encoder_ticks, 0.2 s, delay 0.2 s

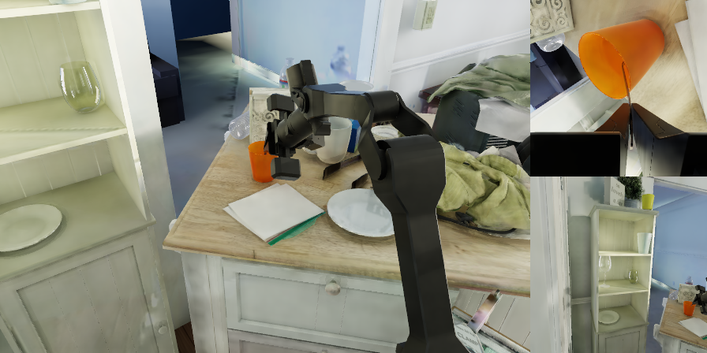R joints -27 125 107 -28 -17 99, 542 -222 115, 73 -4 -68, -59 47 -66, 1. Camera -33 314 524, 63 -58 -52, -68 -74 0
1736,3466,3263,1729,1851,3171,1

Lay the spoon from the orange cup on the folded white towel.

1738,3421,3265,1700,1849,3019,0
